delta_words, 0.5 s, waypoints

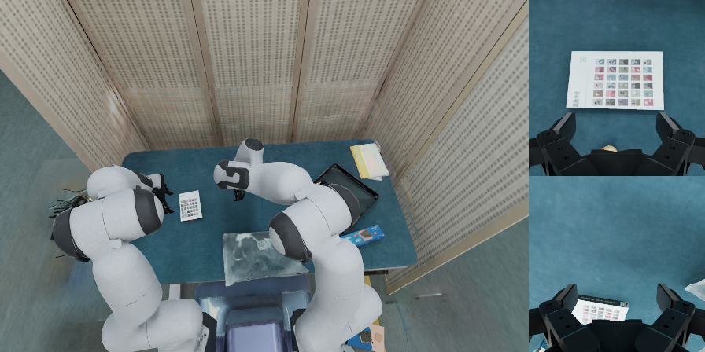R -137 1052 610, -32 95 -3, 37 10 -92, 85. L -414 1110 581, 43 90 11, 25 0 -97, 85. Camera 1192, 0 84 55, 100 0 0

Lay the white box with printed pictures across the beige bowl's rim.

R left 138 down 64 away 8 tipnear 6 cw 8 open 1 L left 1 down 2 away 1 tipaway 0
